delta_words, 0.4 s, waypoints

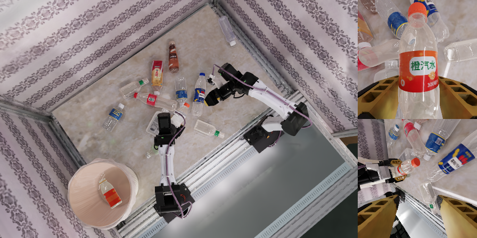R 150 1180 276, -63 71 -30, 55 69 47, 67. L -16 1271 182, 27 85 46, 83 4 -55, 55. Camera 1368, 0 99 16, 100 0 0

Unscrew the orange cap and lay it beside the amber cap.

R left 40 up 27 near 20 tipnear 18 cw 11 tipleft 5 open 1 L left 19 up 54 away 4 tipaway 17 cw 17 tipright 2 close 41
